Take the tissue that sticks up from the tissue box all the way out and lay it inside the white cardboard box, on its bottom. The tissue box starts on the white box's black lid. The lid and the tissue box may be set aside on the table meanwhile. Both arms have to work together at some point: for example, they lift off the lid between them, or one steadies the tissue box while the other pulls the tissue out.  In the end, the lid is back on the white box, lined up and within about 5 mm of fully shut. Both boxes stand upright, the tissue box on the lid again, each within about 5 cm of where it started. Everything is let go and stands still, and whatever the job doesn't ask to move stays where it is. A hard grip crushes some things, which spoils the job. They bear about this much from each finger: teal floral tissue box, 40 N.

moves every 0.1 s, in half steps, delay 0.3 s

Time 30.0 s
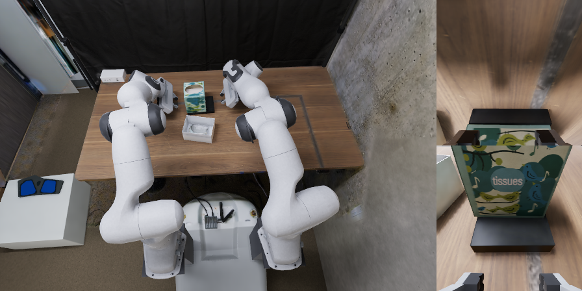C560 R501768486436576494491501600044e541677381 L439767479564577506490500600043e425669374

hold
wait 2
R484522502 L514524505
R470542503500498500500 L529546506
R462552503 L536554506
R470544503 L532542506
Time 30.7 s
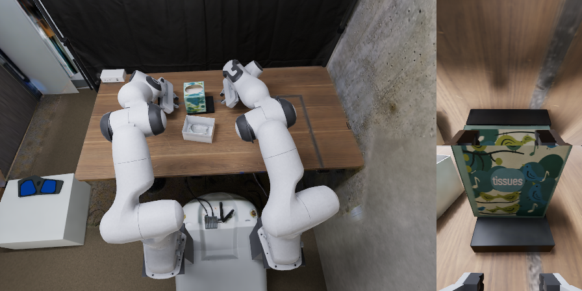C560 R501768486436576494491501600044e540678381 L440768480564576506490500599043e426670374

R477520502 L522518506
R478510501 L518510504
R480504500 L520504503
R482502499 L520500503
R484502499 L520500503
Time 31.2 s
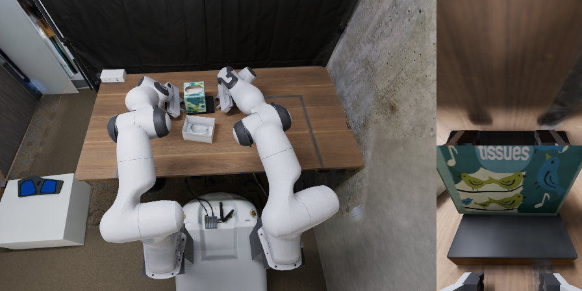C560 R493777485436576493490501599044e539687381 L448778481564576506490500599043e428677376

R479502498 L521500502
R479496498 L520492503
R480488497 L518486501
R480476497 L520474500
R481468494 L520466497
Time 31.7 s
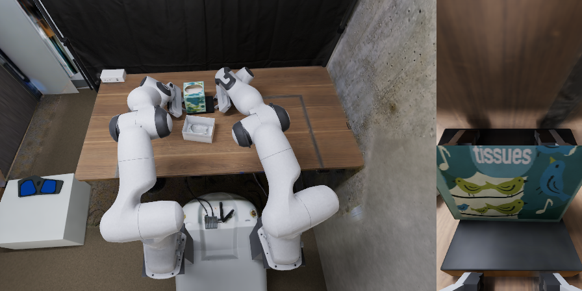C560 R491777486436577494490500600044e538687381 L450778482564577507490500599043e429676376

R481460494 L519458496
R481456491 L519454496
R481448491 L519446496
R481442491 L521440495
R481448487 L521446492
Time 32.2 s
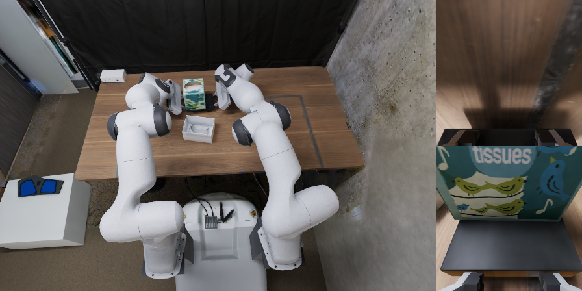C560 R491770486436577494490500600044e538681380 L449770482564577508489499599043e429671375

R481458484 L520456490497504500500
R482470476498502501500 L521468485
R481474474 L520472483499504498500
R482480466500504500500 L519478476499504498500
R480484463500504503500 L519482471500506497500
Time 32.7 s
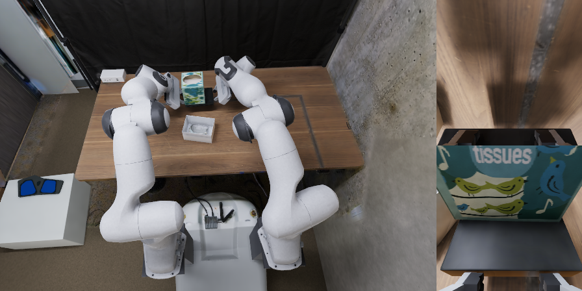C560 R491758484436577494491500600044e537671378 L450758480563577506491500600043e430663372

R480492443500508503500 L520488456500508497500
R479494428500510503500 L520490443500510497500
R482496449501506502500 L520492460499506498500
R482494451501506502500 L522494462498506497500
R481496444500508503500 L522496456499510496500
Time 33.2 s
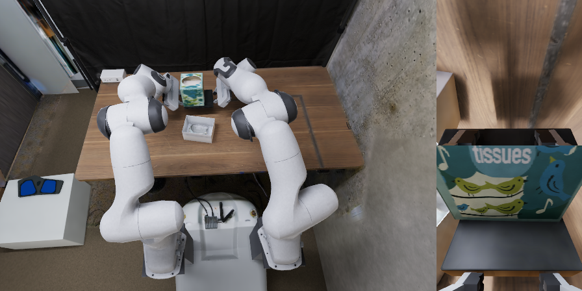C560 R491755475436577497496501600044e536660373 L449755473563577503496500600043e430656369

R481498427500510503500 L522496442500512497500
R478492427501510502500 L519494441500510497500
R481494430500510503500 L520494443499510498500
R483496433500510503500 L522498446499512498500
R480494435501510502500 L520494446499510498500
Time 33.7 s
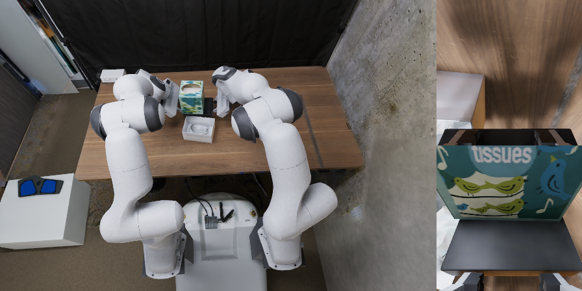C560 R491755460437577502503501600044e535646364 L449755462563577498503500600043e429649364

R479494441502508503500 L519494449499508498500
R481494447501506502500 L520496453498508497500
R480494460500504503500 L522496462498506497500
R481492471 L520496470
R479494475501502504500 L520494473500504497500
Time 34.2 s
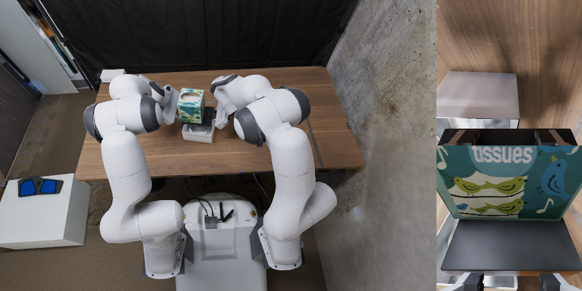C560 R491755442437578508513500599044e536636355 L450755448563577492512500599043e429641359

R480494480 L521496477
R479494485 L520496483
R481494487500502503500 L520496483
R481494487 L521496485
R481492484 L520496483499502498500
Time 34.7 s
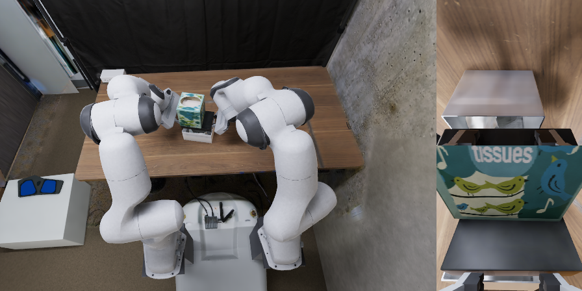C560 R491755437437577509515500599044e537633352 L450755443563577491515500599043e430639356

R479492485 L519496481
R480492493 L519496486
R480494497 L518496491
R481494501 L519496496
R481494501 L519496496
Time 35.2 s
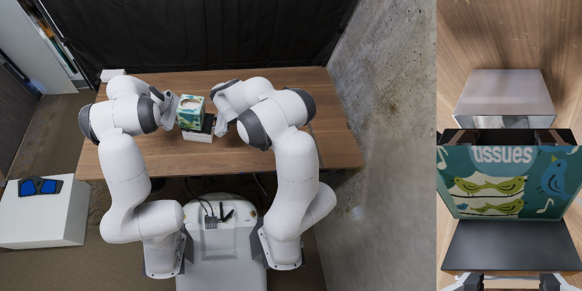C560 R491755433438577510516501599044e538632350 L450755440562577491515500599043e430637355

R481494501 L519496496
R481494501 L519496496
R481494501 L519496496
R481494501 L519496496
R481494501 L519496496
R487500502493502508500 L526500498491502502500
R492506503486502511500 L534504502484502505500
R492512506487500512500 L532508503484502505500
R484510509493498508500 L524510502490502503500
R471502501 L512504493
R472496499 L511498492
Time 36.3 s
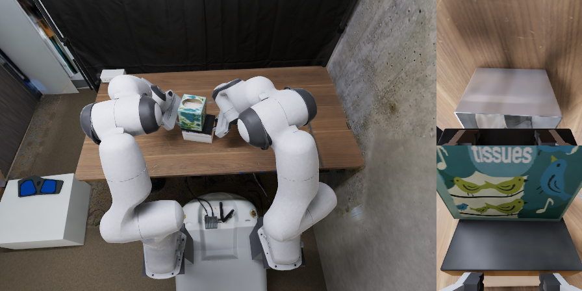C560 R493757433435576506517507598044e538632351 L451756440560579485516506599043e430638356

R470492497 L510496490
R468492494 L508496487
R471496494504500499500 L511502487502500493500
R476498498509500496500 L516510491507500490500
R480500500510500493500 L521516495511500487500
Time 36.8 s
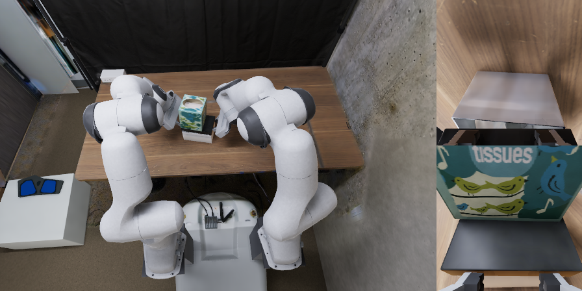C560 R491758432434575504517509598044e538634353 L450757440559579483516509598043e431640357

R480500500510500493500 L521518495508500487500
R481498501506500498500 L520510497506500491500
R481500501 L521508495
R482506503 L522508496
R482506503 L522508496
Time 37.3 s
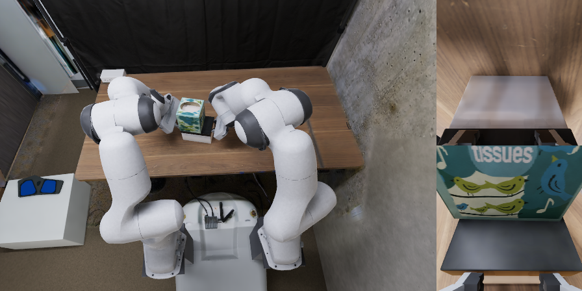C560 R491760432439579510517501599044e536634352 L449761439564576489517501599043e429640358

R480508503 L520510497
R479506505 L519508499
R481504504 L519506499
R481500504 L520502497
R480496503 L520502497
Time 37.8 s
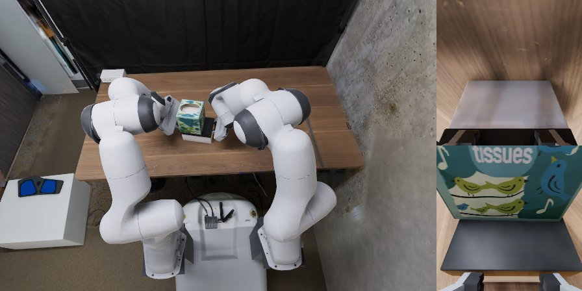C560 R491762432439579510517500599044e536635353 L450763439564576489517500599043e428641359

R480496503 L520502497
R480496503 L520502497
R480496503 L520502497
R480496503 L520502497
R480496503 L520502497
R480496503 L520502497
R497496500 L503502500
R515496497 L485502503
R534480495 L465488506
R550464493 L449470508
R546436491 L449438505
R538422492 L459422505
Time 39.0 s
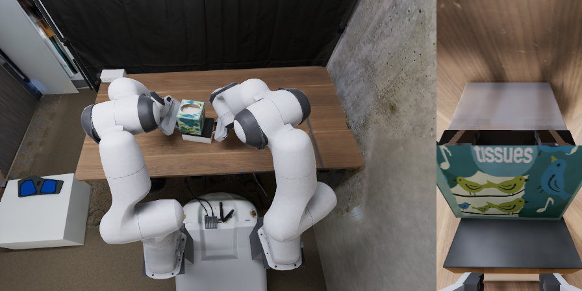C560 R494762431439578510517501598044e537633351 L447763440565575489516500599043e427641358

R520450493 L478450501
R508486497 L493486498
R499514498 L502512496
R498506504 L502506499
R496494505 L500496500
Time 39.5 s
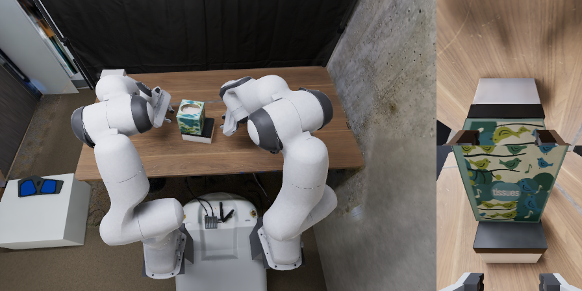C560 R502748430438578511517500599044e544626344 L438750441565575489517500599043e425638354

hold
hold
hold
hold
hold
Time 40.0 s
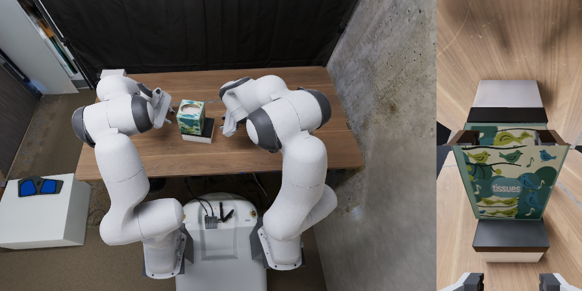C560 R502749430438578510517501599044e544626345 L438752441565575489517500599043e425638355

hold
hold
hold
hold
hold
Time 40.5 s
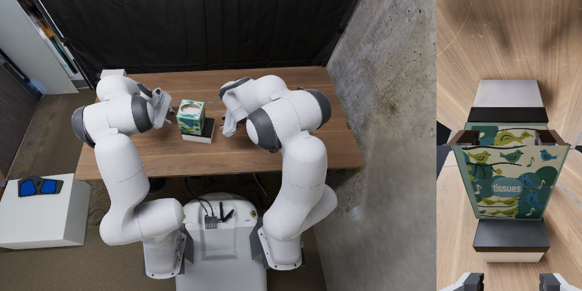C560 R502749430438578510517501599044e544626345 L438751441565575489517500599043e425638355

hold
hold
hold
hold
hold
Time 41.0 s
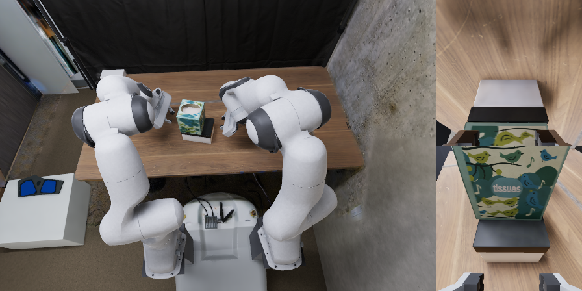C560 R501749430438578510517501599044e544626345 L438751441565575489517500599043e425638355

done
